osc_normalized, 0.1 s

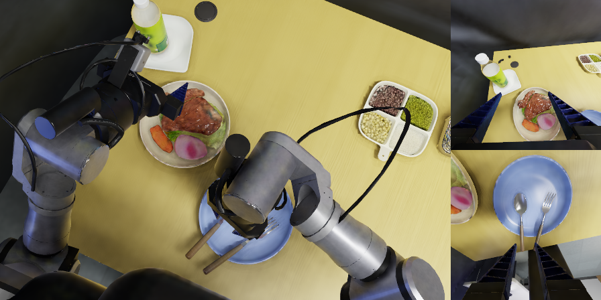R 227 -6 124, -17 8 -98, -32 -95 -2, 40. L 436 220 212, 79 -13 -59, -15 -99 2, 103. Camera 183 -20 1008, 20 8 -98, 39 -92 0

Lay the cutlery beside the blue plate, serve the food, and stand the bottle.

[-0.048, 0.054, -0.024, 0.010, 0.029, -0.014, 0.33, 0.000, 0.000, 0.000, 0.000, 0.000, 0.000, -1.00]
